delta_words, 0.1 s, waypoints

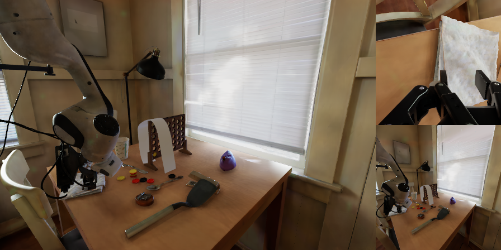R -394 371 631, -51 75 41, -41 -64 65, 43. Camera 431, 0 23 97, 100 0 0

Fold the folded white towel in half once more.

R right 2 up 1 away 2 tipaway 0 open 1
